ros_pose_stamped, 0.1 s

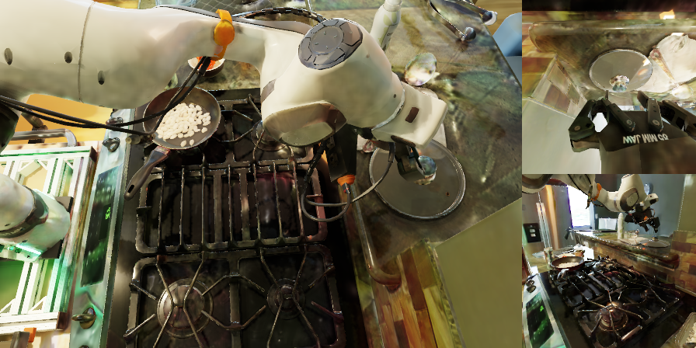R 855 -13 267, 61 1 -80, -2 100 0, 67. Camera 559 -309 798, 3 46 -89, 100 -5 0
pose: {position: {x: 0.8551, y: -0.0133, z: 0.2668}, orientation: {x: -0.009, y: 0.947, z: 0.003, w: 0.320}}
gripper: {position: 0.0673}

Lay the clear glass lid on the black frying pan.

pose: {position: {x: 0.8832, y: -0.0106, z: 0.2340}, orientation: {x: -0.009, y: 0.954, z: 0.004, w: 0.301}}
gripper: {position: 0.0672}
